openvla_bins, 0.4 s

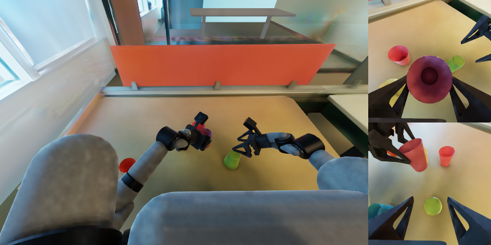R 244 99 638, -68 22 70, 55 -49 68, 75. L 89 70 656, 61 10 78, 68 44 -59, 74. Base. Camera 683, 0 -70 -72

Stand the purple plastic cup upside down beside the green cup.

107 94 115 109 102 177 216 116 104 115 120 158 84 194 128 128 128
